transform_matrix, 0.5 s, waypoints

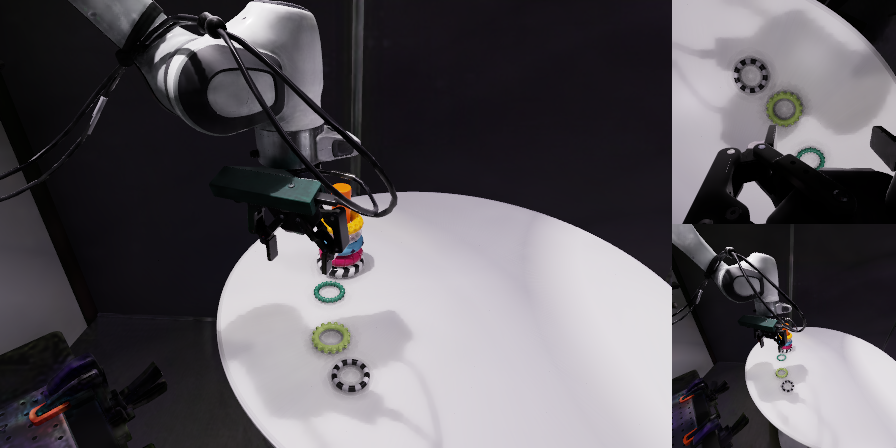R 483 -86 163, -1 -1 -100, -38 92 0, 88. Camera 186 -479 509, 60 63 -49, 72 -70 -1
matrix: -0.923 -0.384 -0.009 0.483 -0.384 0.923 -0.007 -0.086 0.011 -0.003 -1.000 0.163; gripper: 0.088

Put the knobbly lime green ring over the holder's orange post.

matrix: -0.903 -0.429 -0.005 0.520 -0.429 0.903 -0.004 -0.111 0.006 -0.002 -1.000 0.039
